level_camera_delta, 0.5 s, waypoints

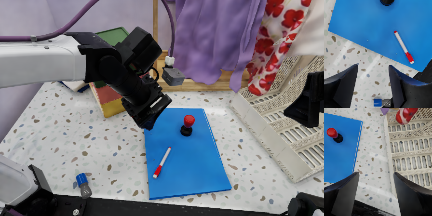R 307 309 284, -23 57 79, 96 0 27, 64. L -37 424 340, 40 88 27, 54 1 -84, 55. Camera 568, 1 75 66, 100 -2 0

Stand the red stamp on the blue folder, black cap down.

L384466479506475491501
